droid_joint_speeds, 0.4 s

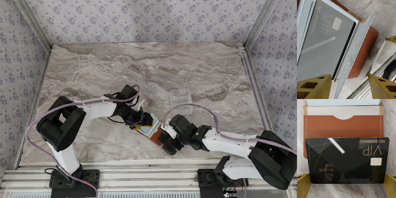R joints 50 72 24 -15 0 -3, 169 -106 25, 30 35 -89, 80 -61 3, 85. L joints -39 103 54 -21 39 -37, 218 5 50, -17 -66 -73, -8 -73 68, 42. Camera -166 -7 970, 50 0 -87, 0 -100 -1

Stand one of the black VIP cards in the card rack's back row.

[-0.02, -0.14, -0.18, 0.25, -0.02, 0.00, 0.13, -0.10, -0.03, -0.04, 0.14, -0.08, -0.19, 0.55]
